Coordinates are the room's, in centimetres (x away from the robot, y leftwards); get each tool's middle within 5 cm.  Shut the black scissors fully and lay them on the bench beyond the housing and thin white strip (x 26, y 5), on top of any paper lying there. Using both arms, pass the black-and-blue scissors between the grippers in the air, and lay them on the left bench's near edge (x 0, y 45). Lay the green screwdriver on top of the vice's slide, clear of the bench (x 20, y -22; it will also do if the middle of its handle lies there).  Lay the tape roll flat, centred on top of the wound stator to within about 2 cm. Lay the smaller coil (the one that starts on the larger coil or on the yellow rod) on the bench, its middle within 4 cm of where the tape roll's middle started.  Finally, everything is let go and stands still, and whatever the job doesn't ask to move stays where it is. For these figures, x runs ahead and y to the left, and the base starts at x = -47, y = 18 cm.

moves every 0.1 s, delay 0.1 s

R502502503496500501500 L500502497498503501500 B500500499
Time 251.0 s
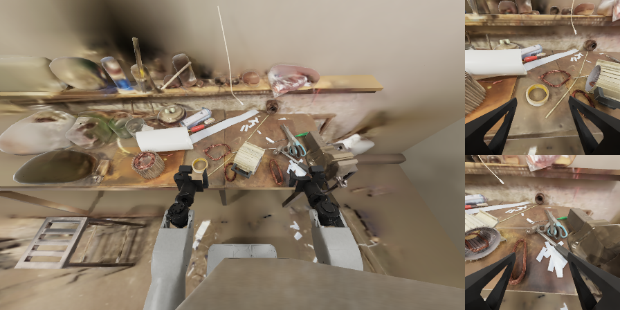C558 R576655322499535594600498502089e572645163 L458652322505534594600499495089e456645162 E500558

R504504505492500502500 L502503494496506502500
R508504511487500503500 L502505489492510505500
R510503516483499503500 L502506486490513507500
R510502518482499503500 L502507484489515507500
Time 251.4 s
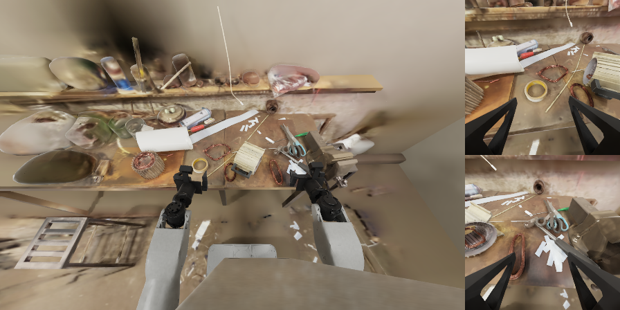C558 R578658323498550587600501502089e573647168 L458654319512541590599502486089e450644162 E500558

R511502519483499503500 L500507484489515507500
R510505517482499504500 L501507484489515507500
R512508514479498502500e658467557 L502507484489516507500
R513516512473498502492e665454569 L501508486489516508500
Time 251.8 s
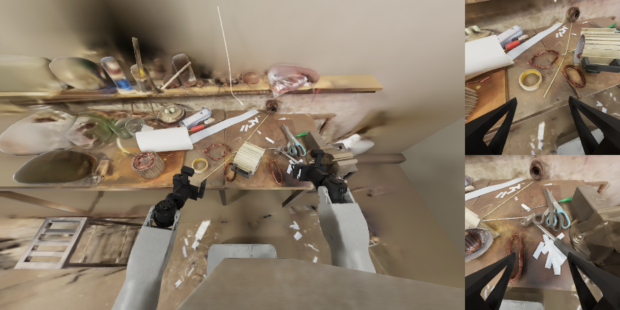C558 R580658330494563578600507501089e584650183 L459657313525556579594507465089e431641164 E500558

R515524513465498503492e666442586 L501508488489516508500
R518527514461498503481e666430601 L501508490489515508500
R523533513456498502486e658422610 L502508492489515507500
R526536508455498500486e643421605 L501510493489515507487
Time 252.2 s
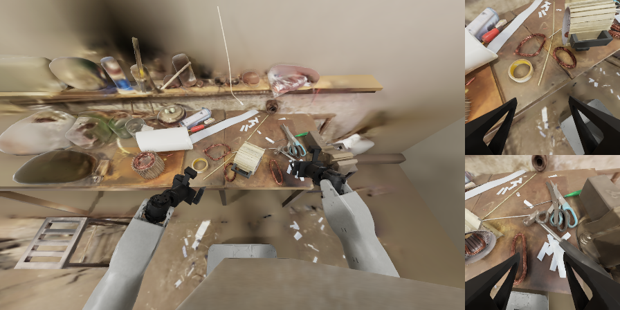C558 R578660333489569571599513503070e604647191 L459660308533571563583509446089e411635171 E500558

R531536504455499499494e627422599 L500512494489515507487e447477537
R535531500460500497500e614422588 L499513497489516508476e449475542
R539525498466501496500e601424575 L499514498488517508484e451473548
R540520496472502495500e589428562 L496514502488516509476e457474552
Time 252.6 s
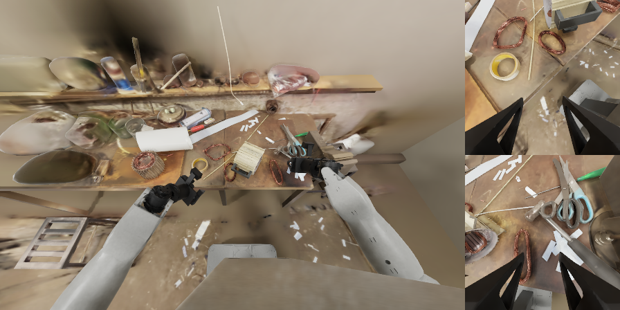C558 R575665336483581557598518505059e623639205 L461665305538581544570506429062e394628183 E500558

R539514495477503495500e576433551 L494513505489515509486e461473554
R536510496483503495500e564439541 L495510506492512507486e470476546
R531505497488503495500e552446532 L495507506494509505495e477479538
R526501499493502496500e536461521 L495501506497504503500
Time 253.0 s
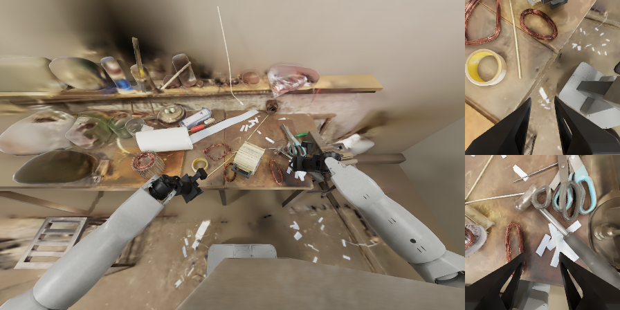C558 R579670335484589542599517502059e639627217 L461671305537589526556501417038e382619199 E500558

R519497502497502497500e521476512 L497498504
R510497503
R502499501 L502502497e503503498
R496502497 L502502497e503504498
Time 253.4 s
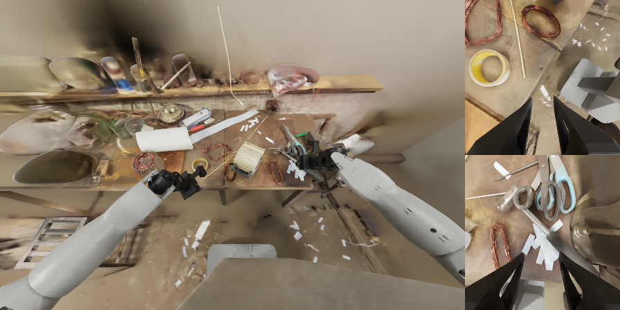C558 R587669336490592539599511499059e648617221 L459670307535590524554501416036e379616205 E500558

R496501497 L502501498
R496501498 L501501498
R497501499 Le502503498
R498500499 L499499501e503503498
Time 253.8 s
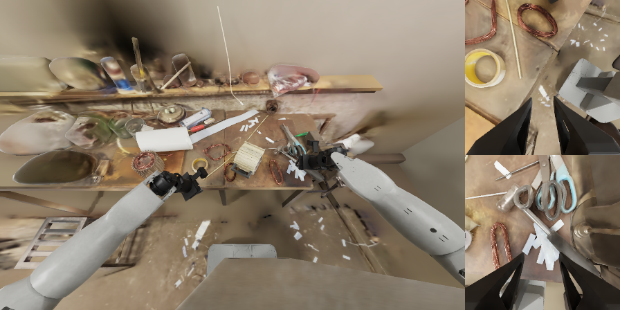C558 R587669335489592539599512499059e648617221 L460671306536590523554500416036e379616204 E500558

hold
hold
Le503504498
Le504505497
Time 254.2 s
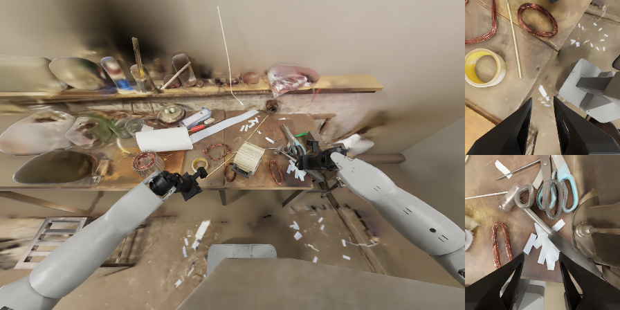C558 R586669335489592538599512499059e648617221 L460671306536590523554500416036e379616205 E500558

Le505505497
Le505505497
B505500500
B509501500
B514501500
B518501500
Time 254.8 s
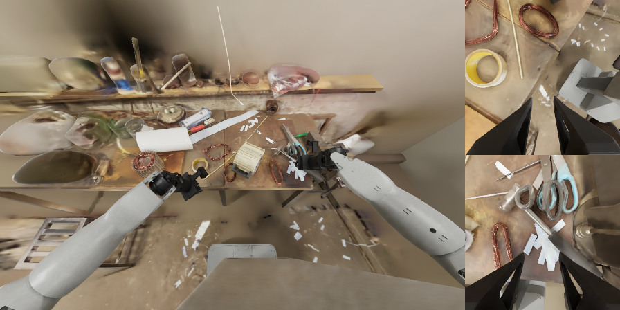C558 R586669336489592538599513499059e648617222 L460671307536591523554500416036e378616205 E500558

B519502500
B519502500
B519502500
B519502500
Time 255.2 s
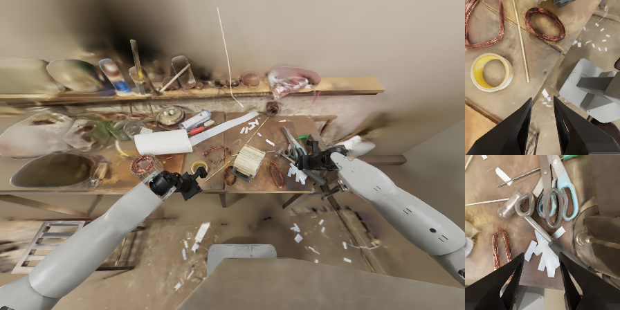C558 R586667338489592538599513499059e648616224 L460669309536591523554500416036e379614207 E500558

B519502500
B519502500
B519503500
B519503500
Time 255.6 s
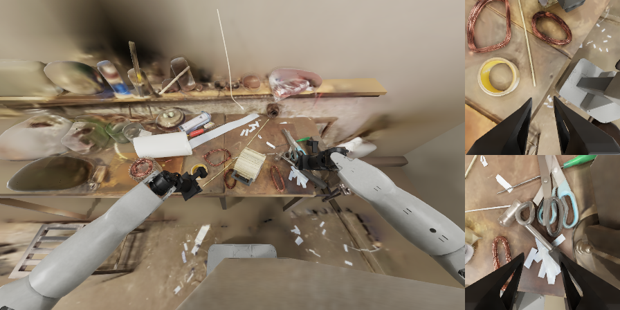C558 R587666337489592538599513498059e648615223 L460668309536591523554500416036e379613207 E500558

B519503500
B519503500
B519502500
B519502500
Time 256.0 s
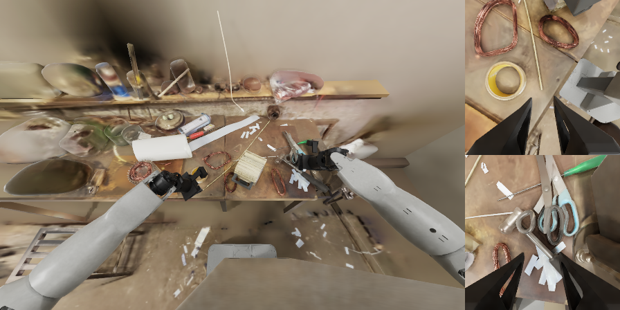C558 R586666341488592538599513500059e649614228 L460668311535591524555500416036e380613209 E500558

B520502500
B520502500
B520503500
B519503500
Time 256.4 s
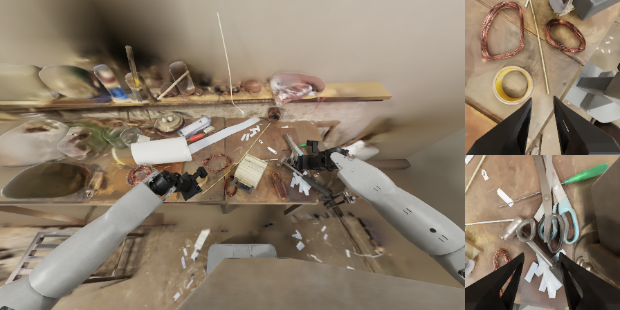C558 R586667339489592538599513499059e647616226 L459670310536591523554500416036e378614208 E500558

B519503500
B519503500
B519502500
B514502500
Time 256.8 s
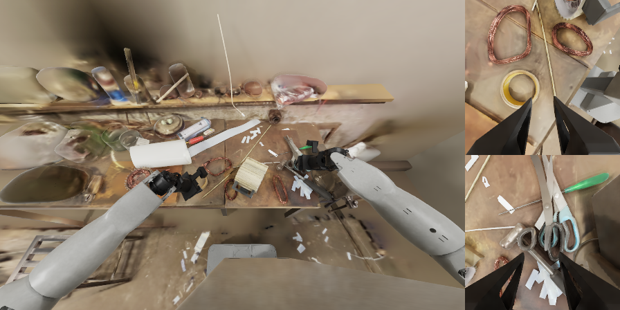C557 R586667339489592538599513498059e648615225 L460669311536591523554500416036e378613209 E500558

B509502500
B505501500
hold
hold
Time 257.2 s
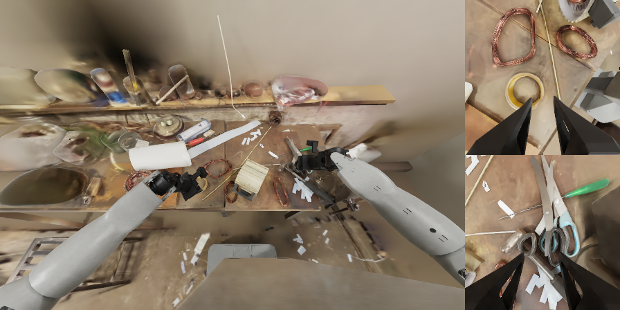C558 R587665338489592538599513499059e649613224 L461667309536591523554500416036e380611207 E500558

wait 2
R499503502
R498506503
R497505503e509487512
R497506503500499500500e512482515
R501500508
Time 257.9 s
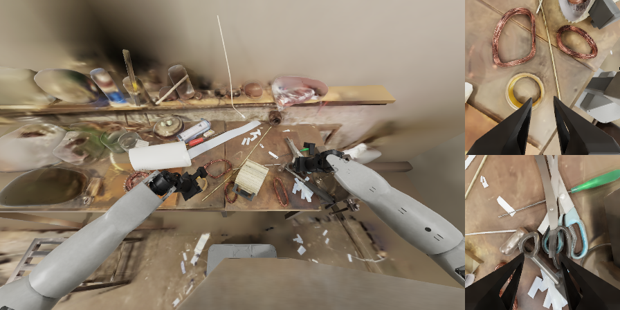C558 R583669336486592536599515500059e649613225 L461667309536591523554500416036e380611207 E500558

R511493515502500498500
R500500500500500500500
R500500500500500500500
hold
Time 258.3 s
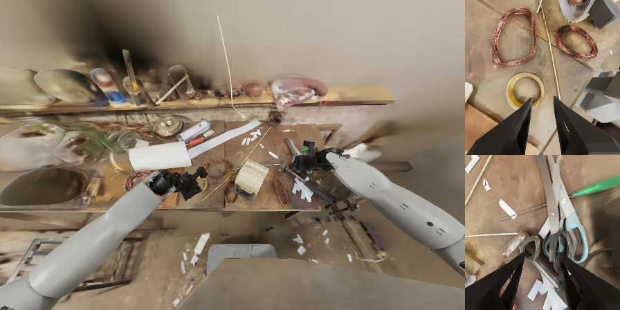C558 R584668339486592537599515500059e651610228 L461667309536591523554500416036e380611207 E500558

R502499503
hold
R501499501
R501501503
R502503505501500499500
R502504505e507488511
R501505504e509484513
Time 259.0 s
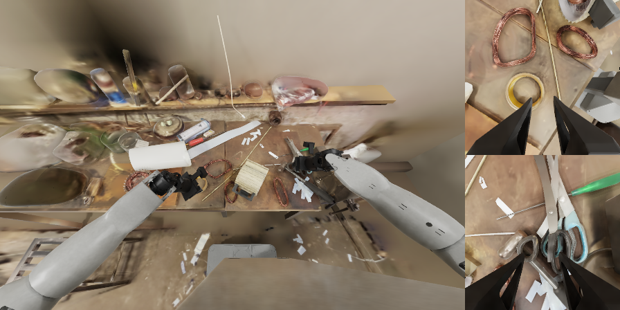C558 R585670339487592537599514500059e651610228 L461667309536591523554500416036e380611207 E500558

R502502507
R509497510
R504502505e505491508
R502505502e505489509
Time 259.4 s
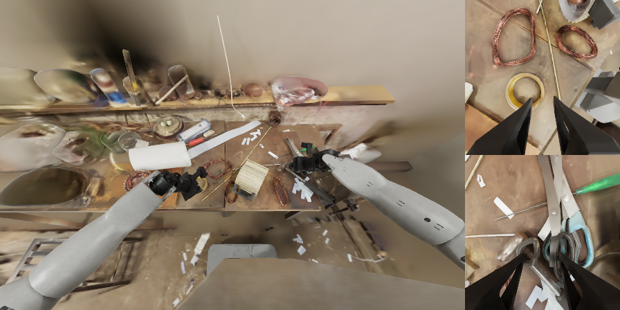C558 R584672340486592537599515500059e653607231 L461667309536591523554500416036e380611207 E500558

R503502504
R504501505
R502503502
R501504502e503493506
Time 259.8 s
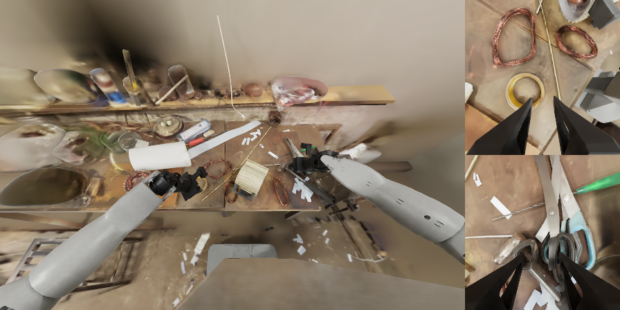C558 R585674340487592538599514501059e654604233 L461667309536591523554500416036e380611207 E500558

R501505501e503492507
R503502503
R500500500
R500500500
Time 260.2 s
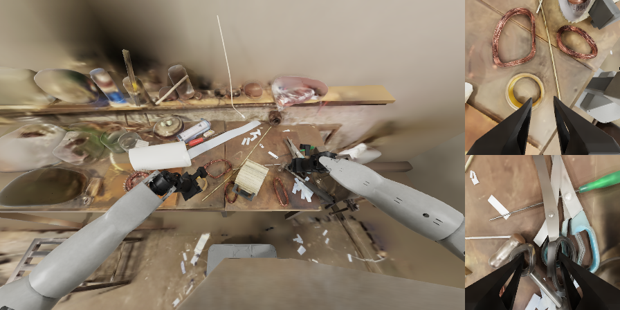C558 R584675341487592538599514501059e655603235 L461667309536591523554500416036e380611207 E500558

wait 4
R500498500
R500499500500500500460
R501499500500500500460
R501500500500500500460
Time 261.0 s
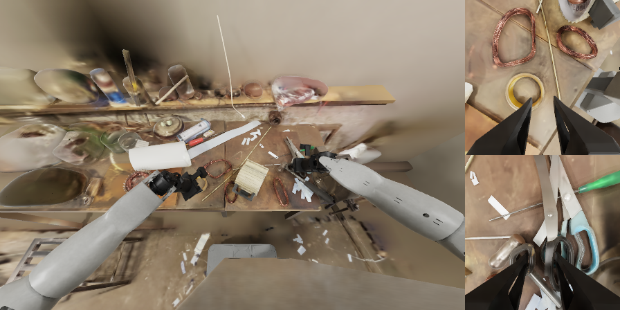C558 R584675341487591538599514500035e655603235 L461667309536591523554500416036e380611207 E500558

R500500500500500500475
R500500500500500501483
R500499500500500501483
R500500500500500500483
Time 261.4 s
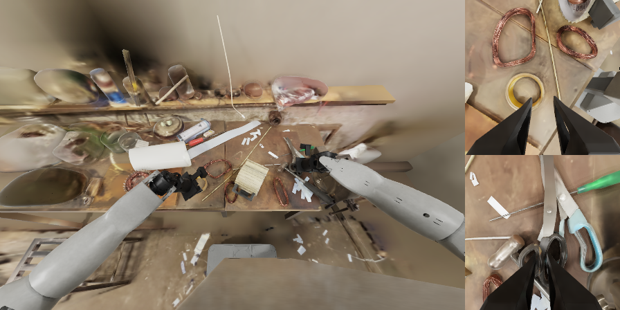C558 R584675341487591538599514500018e655603235 L461667309536591523554500416036e380611207 E500558

R501493500
R501486500
R500479499e509485505
R500473501e510482506
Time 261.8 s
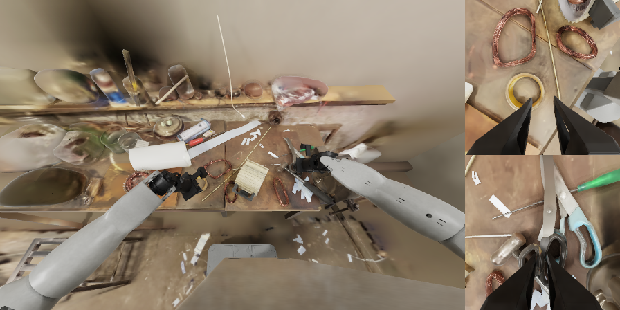C558 R584673339486592537599515500018e655602235 L461667309536591523554500416036e380611207 E500558

R503472506
R503475508
R501487503
R499495501
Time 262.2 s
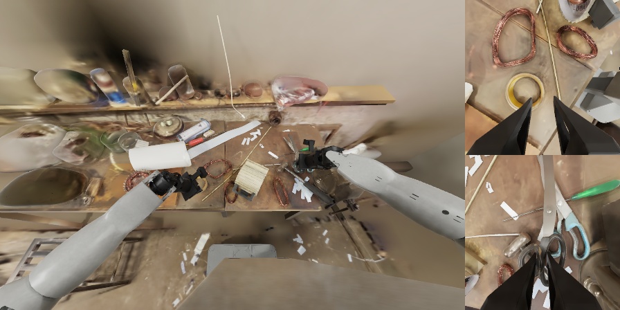C558 R584665340487592538599514500018e658597236 L461667309536591523554500416036e380611207 E500558

R500498501
R500498501
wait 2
R500498501
hold
R498499505500494500490
R496499509501488500490
R493499515502480499490
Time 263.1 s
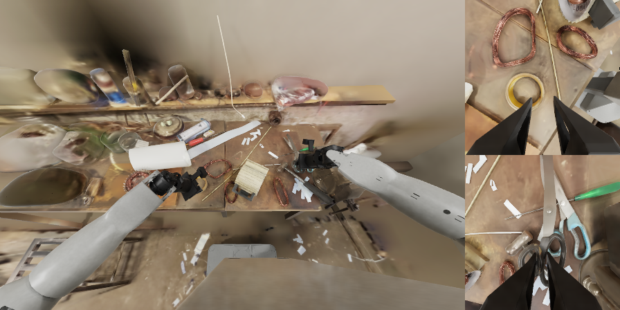C558 R583665340484592536599515506018e658596237 L461667309536591523554500416036e380611207 E500558

R492500518502474498490
R491499521503472498490e498485527
R489497523503472499490e498481532
R488495525504468499490e497477537
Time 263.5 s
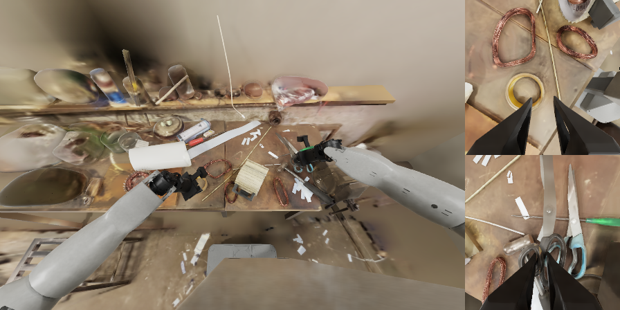C558 R582666345475591532592512537018e658594242 L461667309536591523554500416036e380611207 E500558

R490494529504463497490e494474542
R491493533504460497490e490473547
R487493534504456497490e486473551
R485494534504452497490e481473555
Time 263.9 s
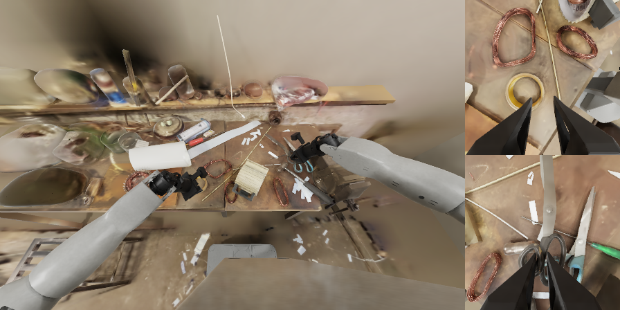C558 R578666350467591526577511563018e657588251 L461667309536591523554500416036e380611207 E500558

R485495534504449496490e476474558
R486495534504446495490e471476560
R487494535504445494490e467479560
R488494535504445493490e462483559
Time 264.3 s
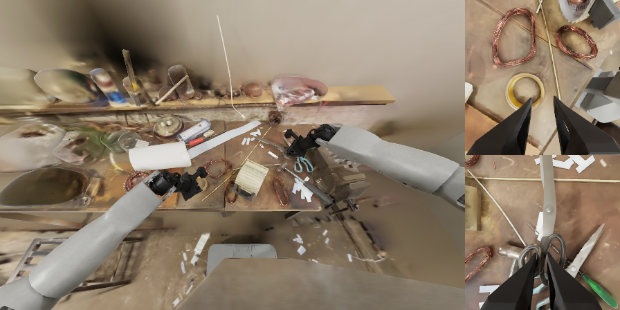C558 R574666357458590515547507588018e652584263 L461667309536591523554500416036e380611207 E500558

R488494534504447494490e458488556
R486493534504453495490e457493549
R484495529504461497490e459499540
R485500520503469498490
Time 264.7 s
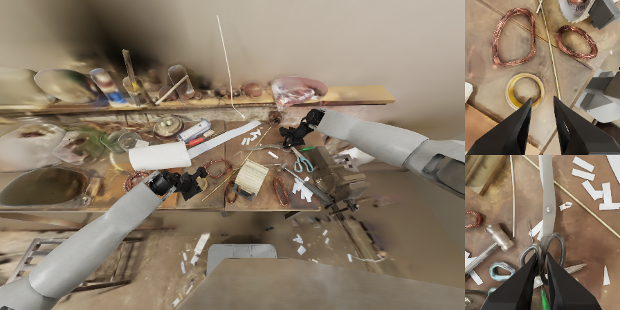C558 R571665368461592494488502599017e640581279 L461667309536591523554500416036e380611207 E500558

R489506512502473499490
R494518510501485499490
R497527512500495499490
R499529507e479521504
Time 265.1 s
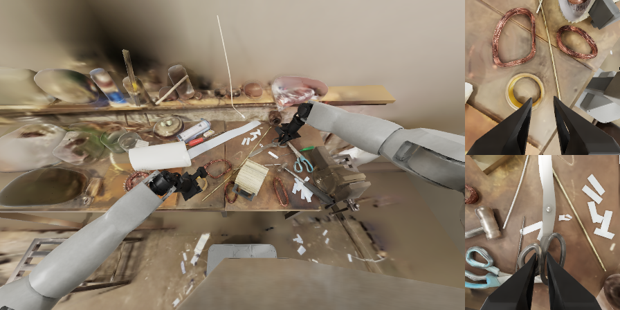C558 R568667374465593485459499591017e629582288 L461667309536591523554500416036e380611207 E500558

R500529502e483522500
R497526495
R497522493
R498512496499499500514
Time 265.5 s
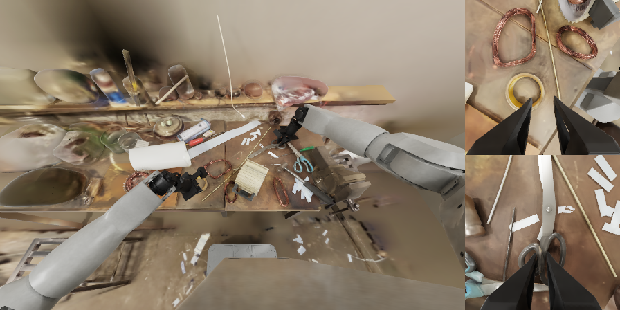C558 R569676376466593485459500591017e623587289 L461667309536591523554500416036e380611207 E500558

R498506499500500500509
R498501500500500500508
R498501500
R499502499
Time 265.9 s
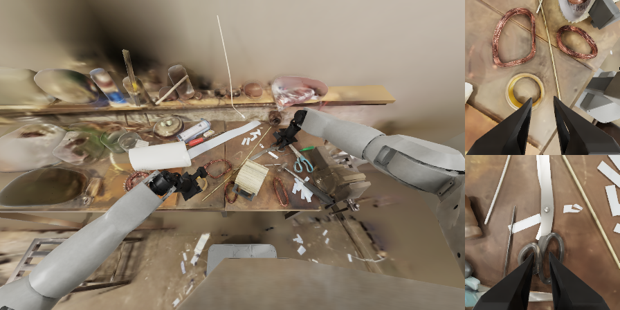C558 R569678375466593484459500591026e623588289 L461667309536591523554500416036e380611207 E500558

R498501499
R499501499
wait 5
R501491500
R502481500
R504476499501506500500
R507475499502512501500
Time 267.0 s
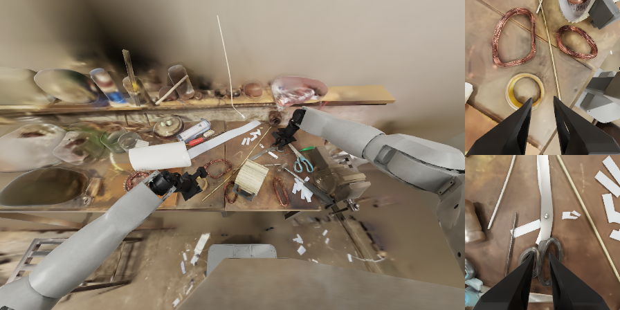C558 R566675375466593484458501591026e624588289 L461667309536591523554500416036e380611207 E500558

R516478494501522502500
R519482489501528502500
R520486484501530502506
R521494478500529502506
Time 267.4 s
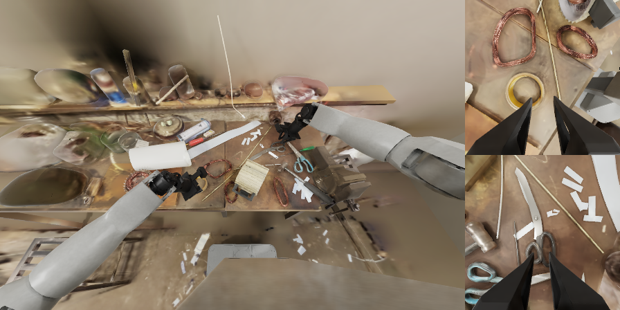C558 R568664375461592500489496599027e635584281 L461667309536591523554500416036e380611207 E500558

R519501475499529502500
R519505474499529502500e528514458
R518506474499529502500e524517457
R518508473500531502500e522517455
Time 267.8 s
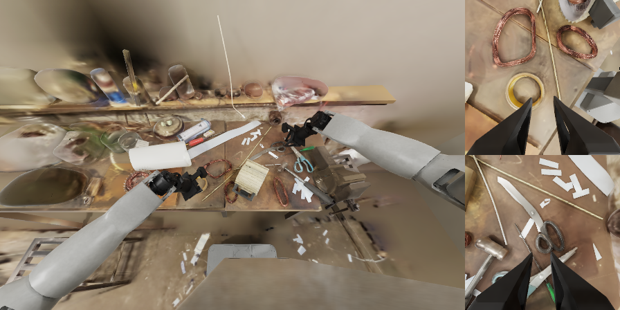C558 R574662369461591517528494596031e647586268 L461667309536591523554500416036e380611207 E500558

R519512467499533502500e521516453
R522514465498534502500e519517452
R523512464498535502500e516518452
R523511464499537502500e513519451
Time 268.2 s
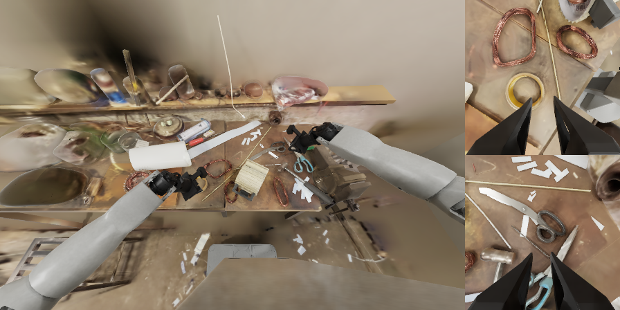C558 R579663363467589532561494579031e652592255 L461667309536591523554500416036e380611207 E500558

R523511462499539502496e511520450
R524513459498542502500e509520450
R526514456498544503500e508519451
R527514454498546503500e507517452
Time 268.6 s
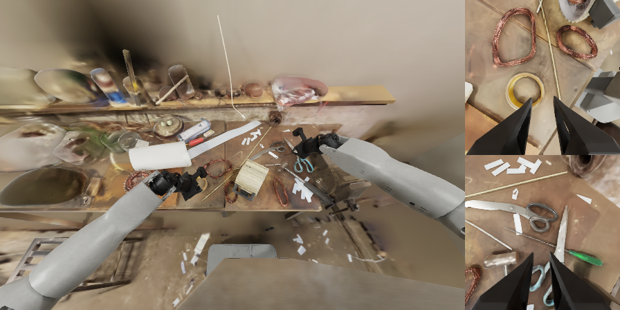C558 R583663358476586544584495554027e655597244 L461667309536591523554500416036e380611207 E500558

R528513453497547503500e506515456
R528513453497546503500e504514460
R524512457497539502500e503511467
R519512463496531502500e502508475
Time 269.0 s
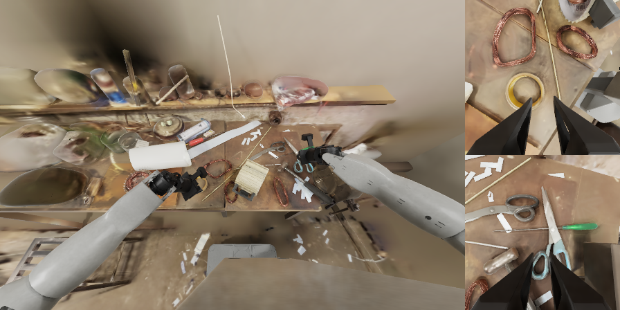C558 R590665350494585552599498515027e656601235 L461667309536591523554500416036e380611207 E500558

R509510474497517501500
R502505489498504501500
hold
R501497502
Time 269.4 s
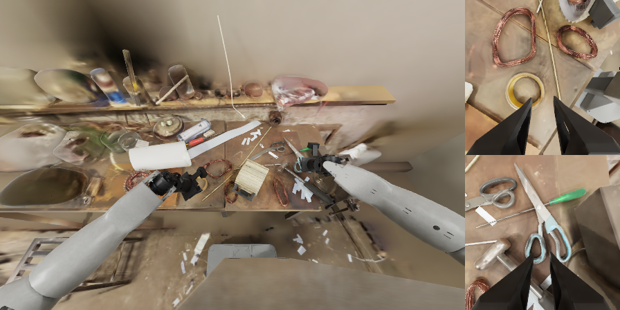C558 R593669341503587549600500493027e656603229 L461667309536591523554500416036e380611207 E500558

R502498501
R501498500
R502498500
hold
hold
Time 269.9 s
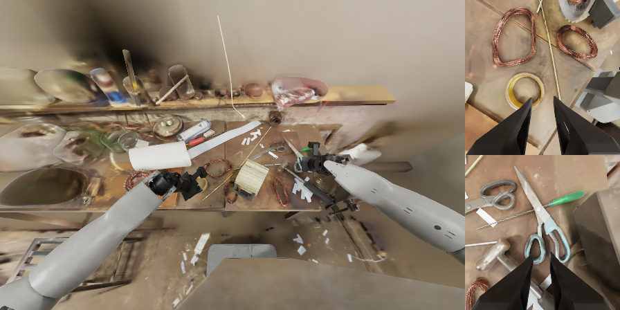C558 R594668341503587550600500493027e656603229 L461667309536591523554500416036e380611207 E500558

hold
hold
L503507503498500504500
L505514505496500508500
L502519508496500508500e470450566
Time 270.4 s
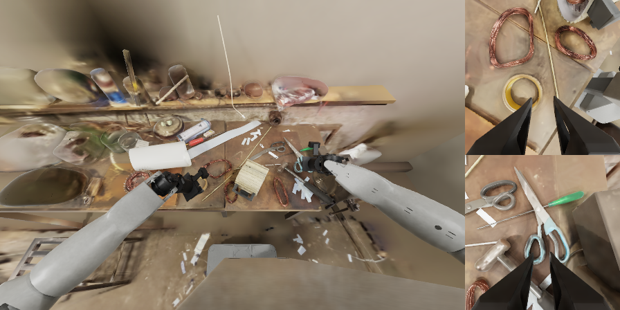C558 R594668341503587550600500493027e656603229 L464668307536591522554499416036e379610209 E500558

L494522515498499509500e478460559
L490527514498498508500e484467549
L489531509498498507500e488474539
L489525508499498506464e491480529
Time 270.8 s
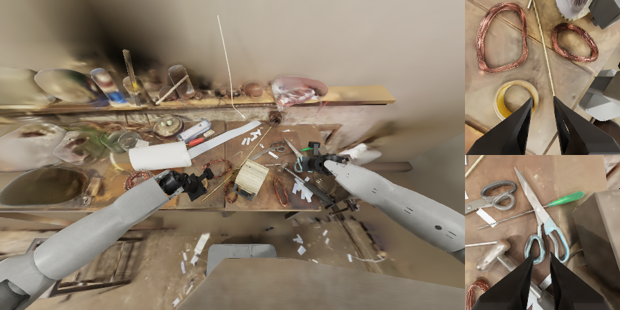C558 R594668341503587550600500493027e656603229 L466672308533592519553499415036e375603220 E500558

L488515510500498505464e494485520
L491510506499499502478e496491511
L495508500
L497508496
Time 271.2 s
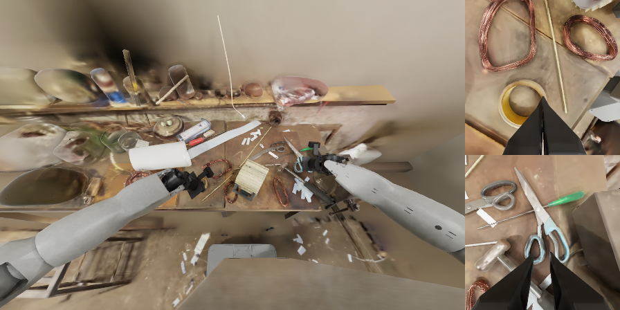C558 R594668341503587550600500493027e656603229 L464674312530593520554501416000e373598226 E500558

L497509496
L497509496
L497498495
L497487496
L498479496
L498475500
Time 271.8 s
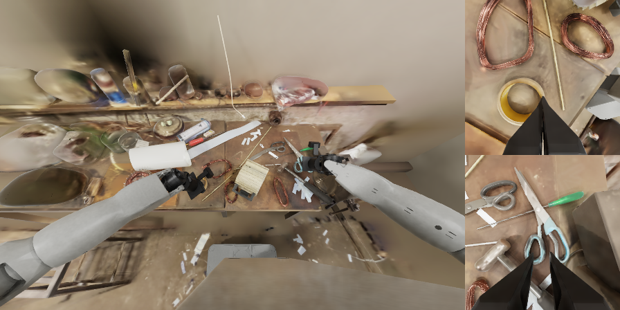C558 R594668341503587550600500493027e656603229 L464673310530594518554499416000e372597227 E500558

L497483504e491480510
L496491506
L498496505
hold
